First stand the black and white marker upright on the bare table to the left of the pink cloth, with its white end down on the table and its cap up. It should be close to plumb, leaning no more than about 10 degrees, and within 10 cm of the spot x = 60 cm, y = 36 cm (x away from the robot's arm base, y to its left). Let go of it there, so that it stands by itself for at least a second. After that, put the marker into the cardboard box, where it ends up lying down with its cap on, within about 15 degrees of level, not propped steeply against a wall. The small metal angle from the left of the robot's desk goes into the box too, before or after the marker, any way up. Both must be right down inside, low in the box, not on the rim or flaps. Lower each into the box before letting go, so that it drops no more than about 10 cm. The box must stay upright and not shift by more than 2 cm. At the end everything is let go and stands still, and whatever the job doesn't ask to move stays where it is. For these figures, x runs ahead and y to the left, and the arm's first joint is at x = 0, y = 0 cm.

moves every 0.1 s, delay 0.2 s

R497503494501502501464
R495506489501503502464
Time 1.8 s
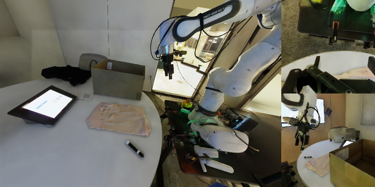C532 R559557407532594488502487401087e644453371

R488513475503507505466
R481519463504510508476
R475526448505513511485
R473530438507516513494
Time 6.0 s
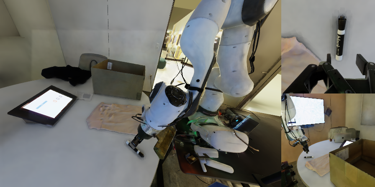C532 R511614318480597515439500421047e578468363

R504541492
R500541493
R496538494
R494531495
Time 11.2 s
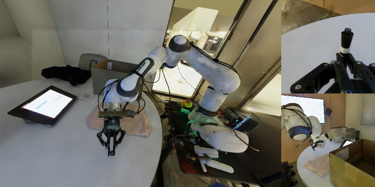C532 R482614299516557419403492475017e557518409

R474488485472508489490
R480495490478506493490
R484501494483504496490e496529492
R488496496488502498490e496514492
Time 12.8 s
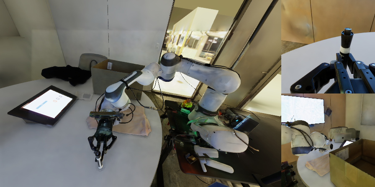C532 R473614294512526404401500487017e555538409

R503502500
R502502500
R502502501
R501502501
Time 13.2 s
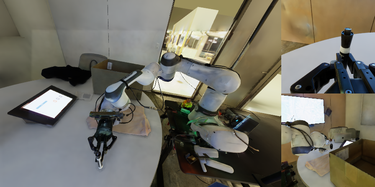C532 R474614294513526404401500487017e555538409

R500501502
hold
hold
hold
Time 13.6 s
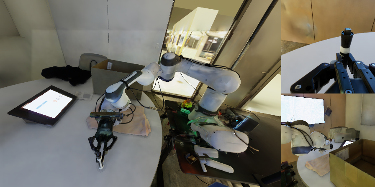C532 R474615294513526404401500487017e555538409

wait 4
R499504499
R499507499
R499508499
R499509499e496498492
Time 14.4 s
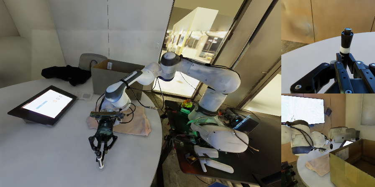C532 R474615294513527404401500487017e555537409

R498510498e495497490
R498510497
R498510497
R496510497
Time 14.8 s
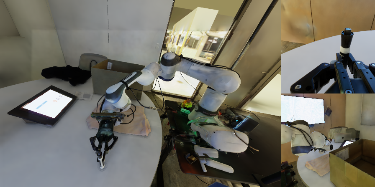C532 R475617295512526404401501488017e555537409

R495508497
R494506497e494497487
R494504496e494497488
R495504496
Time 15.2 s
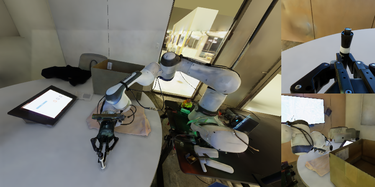C532 R475619295512526404401501488017e554537408

R496503496
R496503497
R497503497
R498503499
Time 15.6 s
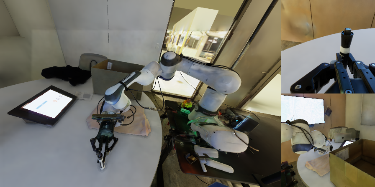C532 R474619294512527404401500488017e553536406

R500503500
R501503501
R501503501500499500534
R501503501500500500534
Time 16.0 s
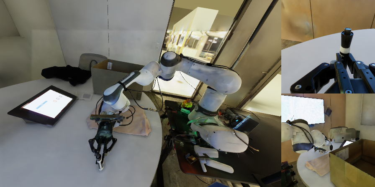C532 R473619294512527404401500487017e553536405

R501503501500500500533
R501499500499500500524
R500496499499500500516
R500496498499500500507
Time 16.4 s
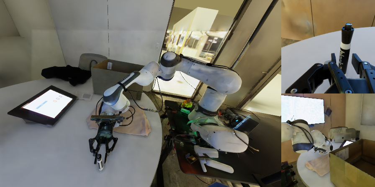C532 R474621294512528405401500487044e553536405

R500496498
R500496498
R500496499
R501497499
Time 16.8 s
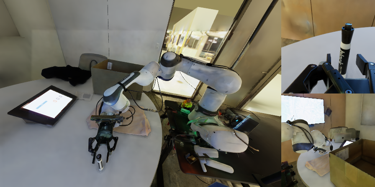C532 R474620294512527405401500487051e553536405

hold
hold
hold
hold
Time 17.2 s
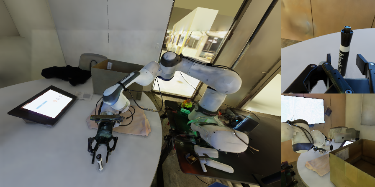C532 R474620294512527405401499487051e553536405

hold
hold
hold
hold
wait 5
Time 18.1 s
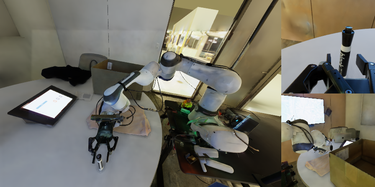C532 R474619294513527404401500487051e553536405

R499501499500500500490
R498501498500500500490
R498501498500500500460
R498502498500500500460
R498502499501500500462
R498502499501500500471
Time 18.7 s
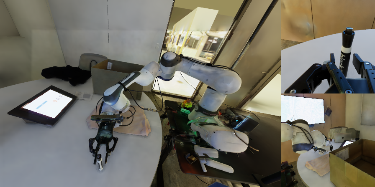C532 R474619293513526404401500487029e553536405

R497502500501500500481
R497502500501500500484
R497502500501500500484
R497502500501500500484
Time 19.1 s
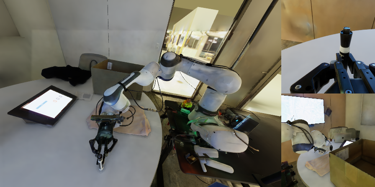C532 R474619293513526404401500487017e553536405

R497502500
R498502499
R498502499
R499501499
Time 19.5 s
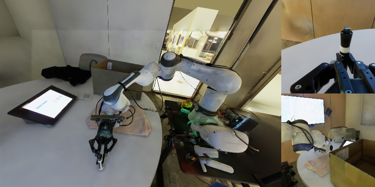C532 R474619293513527404401500487017e553536405

hold
hold
hold
hold
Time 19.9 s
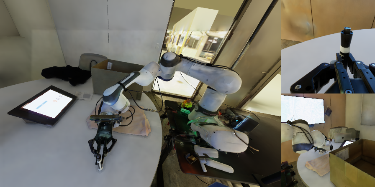C532 R473619293513527404401500487017e553535405

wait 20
R501490500
R501479500
R501458506502499501490
R501437512503497503490
R503425530509493507490
R506423546514489511490e518413512
R510433560520485513490e522409507
R512443567523483515490
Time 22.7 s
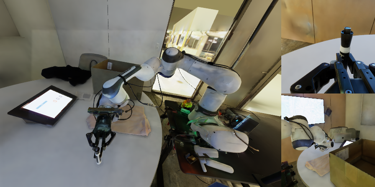C532 R471605299515531406402495483017e555525407

R514453569525483516490
R514459568525483516490
R514462567525483516490
R513462567524482517490
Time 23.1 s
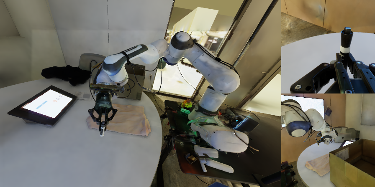C532 R472589319523552418407487465017e560505408

R511462567524481518490e530439483
R510461567523481518490e531442480
R509460567523481518490
R508458567523480518490
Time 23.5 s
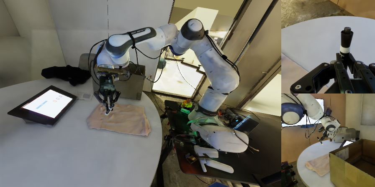C532 R473580337526570434415484450017e566492407

R507458568523480518490
R507459569523480518490
R507462572522480517490
R509465573521480516490
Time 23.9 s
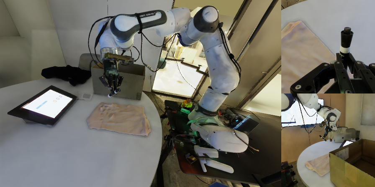C532 R473566361521589459429484431017e576478402

R510469575519480514490
R510472576518481513490e533470481
R509477576516482511490e529475484
R506480576515483510490
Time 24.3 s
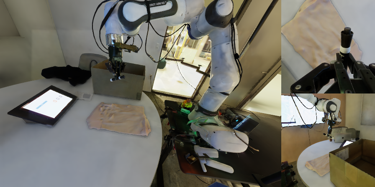C532 R473556384512597480443490418017e584469398

R503485576512485510490
R500489575510486509490
R497494576508487508490
R495496576506488507490
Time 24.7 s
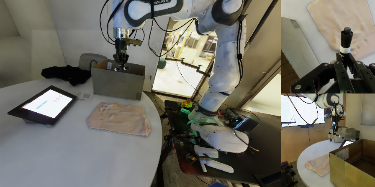C532 R475549409506600494453497412017e589465397

R491498575504489505490
R486500574501490504490e488519524
R482504573499490504490e481527530
R481507574498491502490
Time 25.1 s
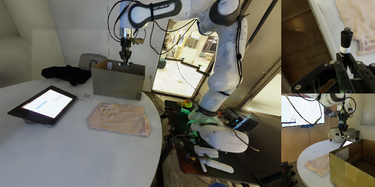C532 R477547435503600501459502409017e591467402

R481509573498491501490
R480509573498491501490
R479516573497491501490
R478522573497491501490
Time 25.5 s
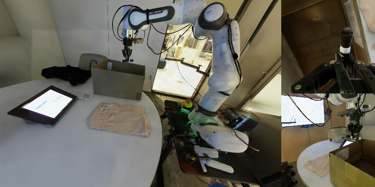C532 R476547459502600502463503407017e586475410

R478539565497492502490
R478555558497493502490
R480572540497494502490
R481581527498495502490
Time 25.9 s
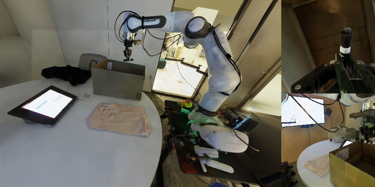C532 R475554480502600502467502406017e579488418

R482586514498495502490
R482585507500496503490
R483585502500496504490e488532506
R485585500500496504490e488532504
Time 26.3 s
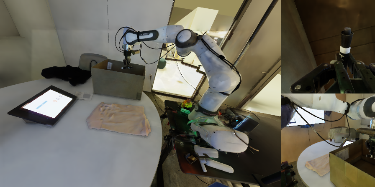C532 R474579487504600499468500405017e574501424

R487583497500496504490
R488580494499496504490
R488568493498497504490
R489557494498497504490
